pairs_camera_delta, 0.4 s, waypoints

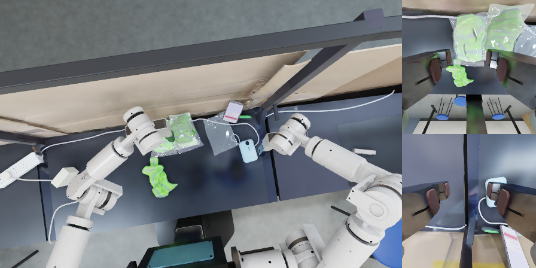R 344 82 1349, 4 27 96, -100 9 2, 101. L -191 31 1301, 2 20 98, 99 -17 1, 101. Camera 1446, 0 -8 -100

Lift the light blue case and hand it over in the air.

R: position x=-98 y=+12 z=+29 rotation rx=+4.0 ry=-2.5 rz=-8.2 | L: position x=+0 y=+0 z=+0 rotation rx=-0.1 ry=+0.0 rz=+0.0 grip=-1
